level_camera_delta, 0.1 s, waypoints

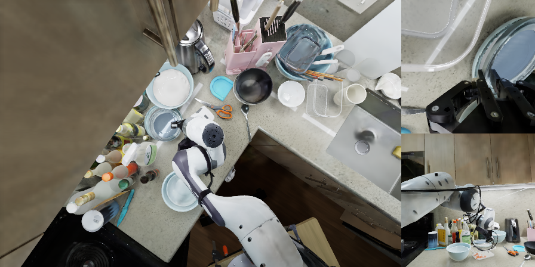R -92 812 103, -38 90 22, -93 -36 -10, 13. Camera 861, 0 100 6, 100 0 0

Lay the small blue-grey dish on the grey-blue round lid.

R494507512500501498487
